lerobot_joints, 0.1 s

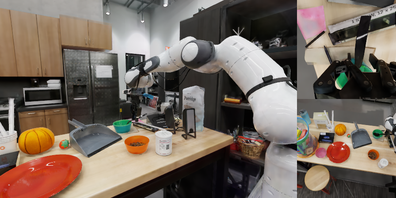R joints -13 43 13 -71 -5 115 -78, 748 -31 67, 1 7 -100, -97 23 1, 51. Camera -28 519 344, 75 -65 -15, -65 -76 -1
{"j1.pos": -12.7, "j2.pos": 43.3, "j3.pos": 13.4, "j4.pos": -71.3, "j5.pos": -4.6, "j6.pos": 114.7, "j7.pos": -77.7, "grip.pos": 58}

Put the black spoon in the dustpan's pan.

{"j1.pos": -11.9, "j2.pos": 43.4, "j3.pos": 12.5, "j4.pos": -71.4, "j5.pos": -4.6, "j6.pos": 115.5, "j7.pos": -78.0, "grip.pos": 58}
